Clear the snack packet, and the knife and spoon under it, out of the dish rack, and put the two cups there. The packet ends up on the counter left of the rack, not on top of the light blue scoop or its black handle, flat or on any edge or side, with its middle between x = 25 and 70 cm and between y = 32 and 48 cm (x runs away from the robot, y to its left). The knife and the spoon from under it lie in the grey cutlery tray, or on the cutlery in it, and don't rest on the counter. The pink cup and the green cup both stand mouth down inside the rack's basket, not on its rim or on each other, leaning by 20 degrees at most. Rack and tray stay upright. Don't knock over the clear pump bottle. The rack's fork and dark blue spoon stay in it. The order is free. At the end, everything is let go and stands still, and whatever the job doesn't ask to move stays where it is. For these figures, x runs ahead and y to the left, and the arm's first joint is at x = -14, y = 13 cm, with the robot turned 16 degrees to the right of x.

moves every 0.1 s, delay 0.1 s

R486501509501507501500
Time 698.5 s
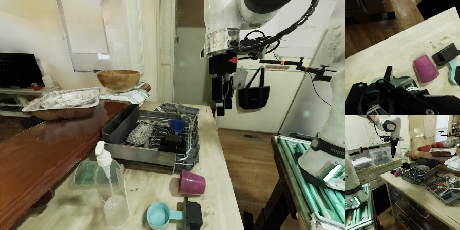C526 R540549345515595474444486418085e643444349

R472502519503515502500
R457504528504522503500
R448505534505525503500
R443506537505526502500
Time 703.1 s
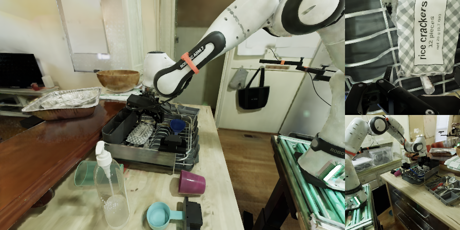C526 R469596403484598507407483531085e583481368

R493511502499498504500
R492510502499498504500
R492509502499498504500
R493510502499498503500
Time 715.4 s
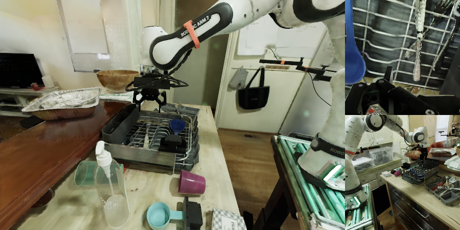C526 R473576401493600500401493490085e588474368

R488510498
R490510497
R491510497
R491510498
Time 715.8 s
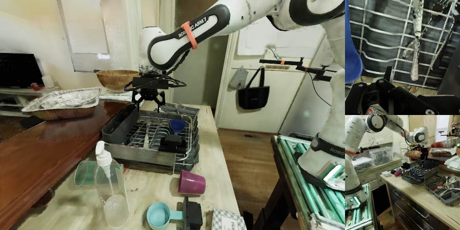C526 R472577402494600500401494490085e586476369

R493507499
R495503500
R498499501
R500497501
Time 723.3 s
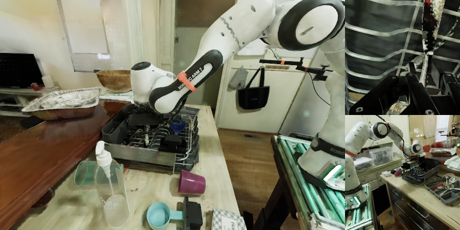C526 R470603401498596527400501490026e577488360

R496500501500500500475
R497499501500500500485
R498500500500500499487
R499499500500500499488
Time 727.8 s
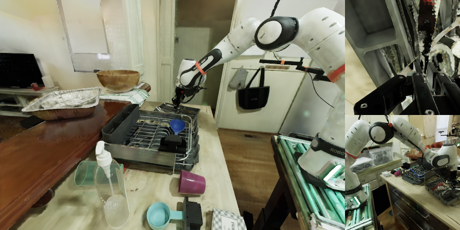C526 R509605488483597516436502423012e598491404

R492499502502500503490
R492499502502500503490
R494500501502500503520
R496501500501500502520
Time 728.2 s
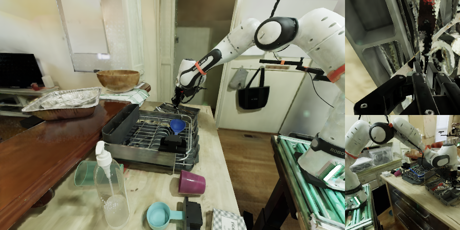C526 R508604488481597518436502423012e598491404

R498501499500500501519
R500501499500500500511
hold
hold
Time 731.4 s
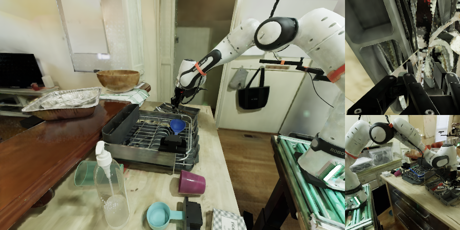C526 R507605488480596518436501423032e597491404

R496461494498502501480
R487449476495506503483
R479444456490509505493
R477456445488511505500
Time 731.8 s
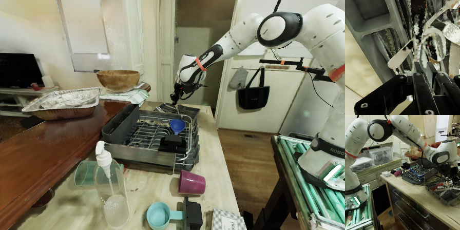C526 R504595487478596518435499424011e598487402

R479469442487511505500
R483480446488511504500
R490489459490510503500
R491492461490510503500
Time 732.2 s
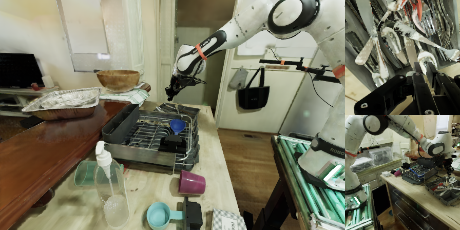C526 R497585474473596512429489430012e599479397

R489491460490510504500
R486489456489511505500
R487490462491509504500
R486489461491510505500
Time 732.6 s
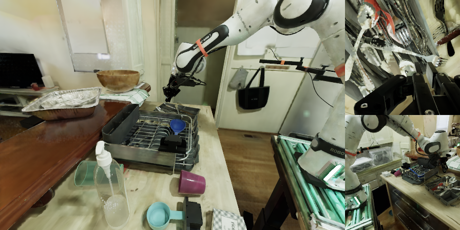C526 R493582461470595505424479439012e600475393

R485489459491511506500
R484489456491512506500
R487491463492510505500
R486491462492510505500
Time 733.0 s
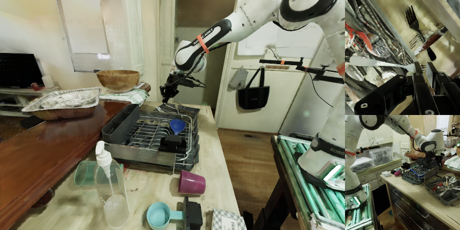C526 R488579449465594500420471447012e601472390

R484491460492510506500
R482491457491511506500
R485492463492510505500
R485494462492510505500
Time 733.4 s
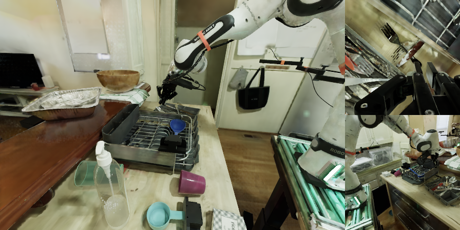C526 R484578437461592496418463456012e602469386

R484496460491511506500
R482497457491512506500
R485498463492510505500
R484499462492510505500
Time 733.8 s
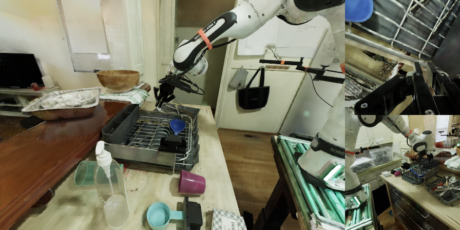C526 R480577426456589493417456467012e602467384

R482501461491510506500
R480502458490511507500
R483502465492510506500
R481504464491510506500
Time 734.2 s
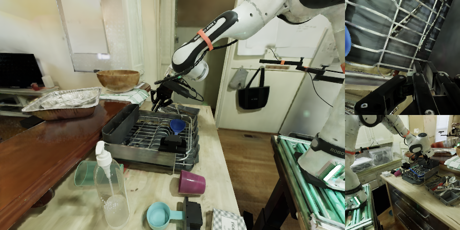C526 R476578414450586490417449477012e601467381

R478505463491511506500
R474506460490512506500
R475507467491510505500
R471509467491510506500
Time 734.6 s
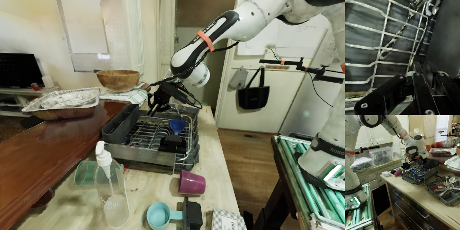C526 R472579403445583489418444488012e599467380

R468511468490510506500
R464512466489511507500
R467510472491509506500
R461515478492509505500
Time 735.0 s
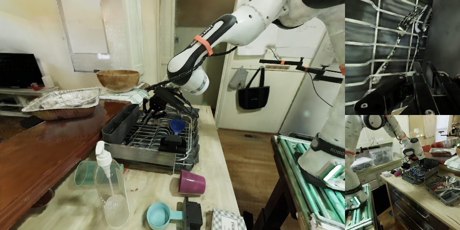C526 R468582392441580488420440497012e596470379

R459519486492508505500
R458520491493507504500
R464523497494506504500
R470523501495505503500
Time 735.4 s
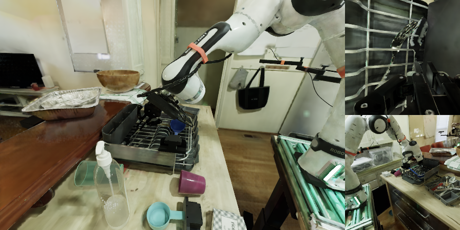C526 R462587386439578487421439503012e591475379

R476521504496504503500
R479517504496504503500
R480513504497503503500
R480510502497502503500
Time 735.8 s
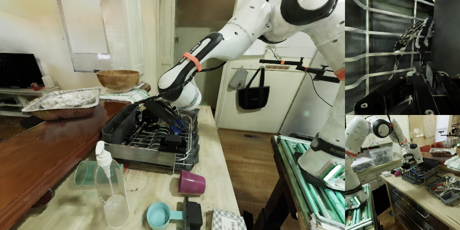C526 R460594386439578487421439506012e587480380

R481509502497502503500
R481508502498501503500
R481509502498501503500
R482507502498501503500
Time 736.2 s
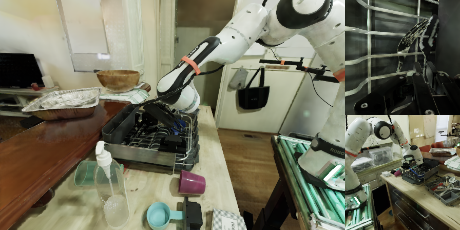C526 R459597386439578487421439507012e586483381

R482505501498501504500
R482502501498501504500
R483501501498501503500
R484500503498501503500
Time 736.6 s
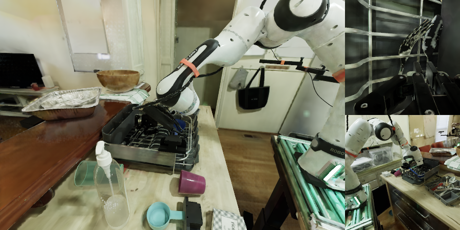C526 R459598386438578487421439507012e585484381

R484499504498501503500
R486499503498501503500
R489500503
R494500502
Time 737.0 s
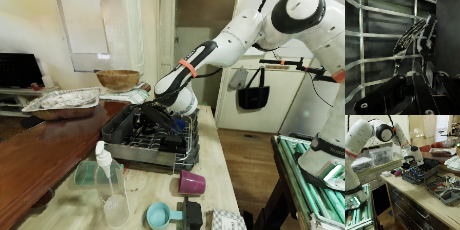C526 R456598386437576487422437509012e585486382

R497500502
hold
R501498499
R502498498
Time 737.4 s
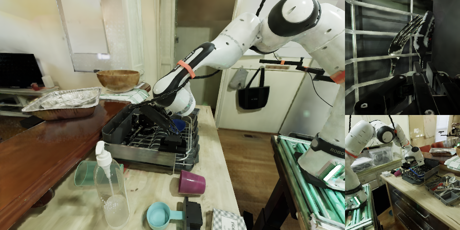C526 R454599387436576486423437510012e584488383

R502499498
R503499499
R503500500
R503500500
R503500500
R503500500
R503500500
R503500500
R503500500
R503499500
R502499500
R502498500
R501498500
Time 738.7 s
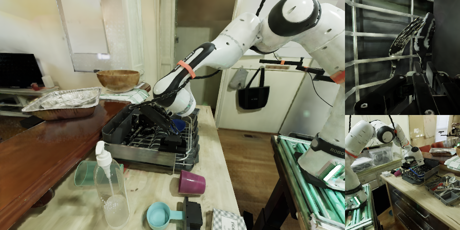C526 R454599387436576486423437509012e584488383

R501498501
hold
hold
hold
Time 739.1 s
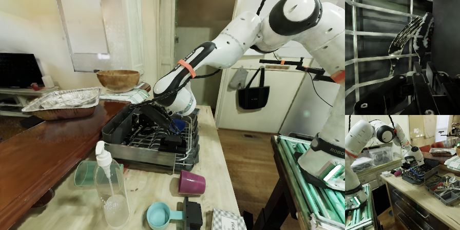C526 R455598387436576487423436509012e584487383

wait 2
R498503499
R497506499500502499500
R496507499
R495508499500504500500
R493506499500503500500
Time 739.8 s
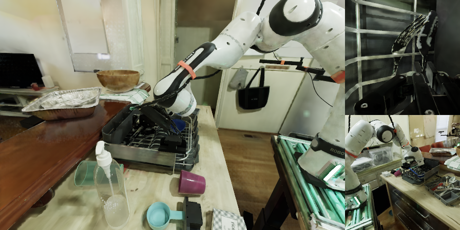C526 R455599387437576488423437508012e584487382

R492505500500503501500
R492505501500503501500
R492503501499503501500
R492503501499503501500
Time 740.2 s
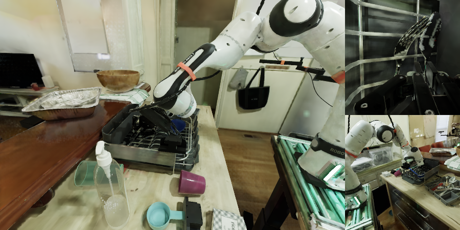C526 R455600387437577488422438508012e583487381

R492503501499503501500
R492503501499503501500
R492502501
R493503501
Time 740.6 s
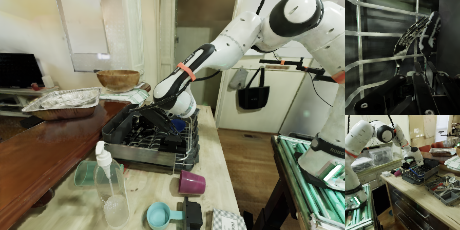C526 R455600387437577489422438510012e583488381

R494503501
R497503501
R498502501
hold
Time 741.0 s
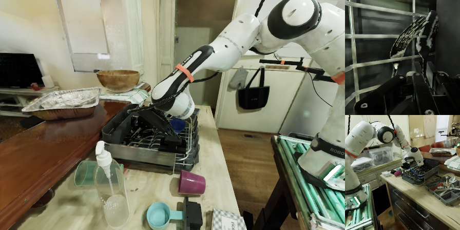C526 R453601387436576490423437511012e582489380

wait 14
R499499500
R496499501
R494499501
R491499502
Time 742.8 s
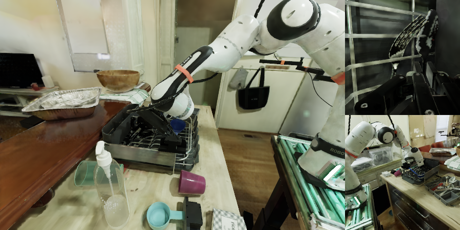C526 R453601387436576490423437511012e582490380

R492499501
R493500500
R495502499
R496502499
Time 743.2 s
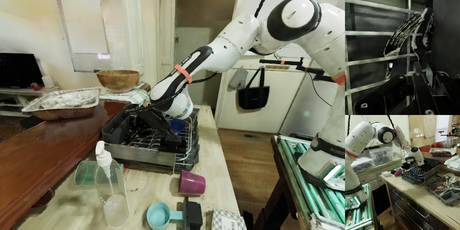C526 R451600388436576491424436510012e581490379

R497503499
R497503498
R497503499
R497502499
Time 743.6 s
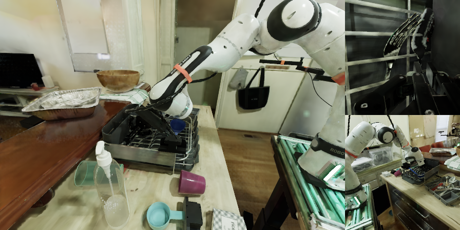C526 R451600388436576490423437510012e581490379

R498502499
R498502499
R499503499
R500503500
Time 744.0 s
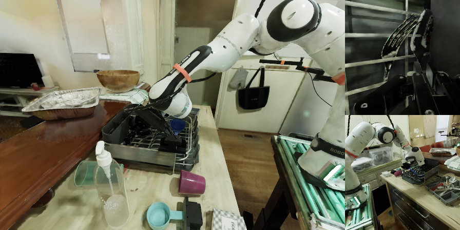C526 R451600387436576490423437511012e581490379

R500503500
R499504500
R499505500
R498507499
R497508499
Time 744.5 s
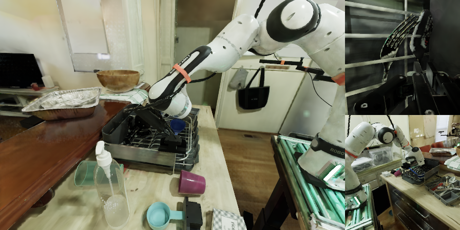C526 R450601387436576489423437511012e580491379

R496506500
R495502501
R497501501
hold
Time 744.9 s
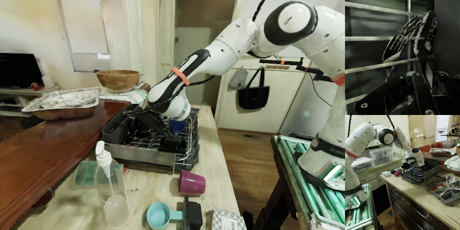C526 R449603387436576489423437511012e579493379

hold
hold
hold
hold
hold
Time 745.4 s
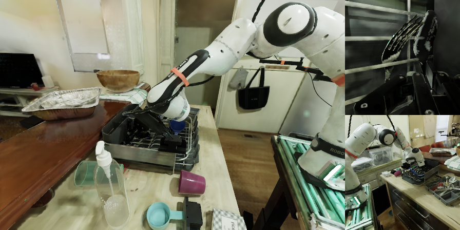C526 R449603387436576490423437511012e579493378

hold
hold
hold
R501499500500500500488
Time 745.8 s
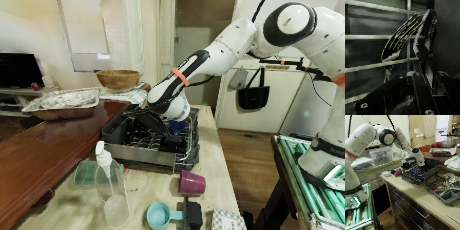C526 R449603387436576490423437511012e579493379

R501499500500500500488
R501499500500500500490
R501499500500500500493
R501499500500500500493
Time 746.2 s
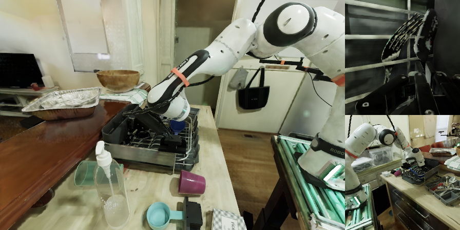C526 R449603387436576490423437511007e580492379

R501499500500500500493
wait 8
R509481501
R517464502
R533451509502495497493
R548444515504490493493
R558446527506488490493
R563451539510487489493
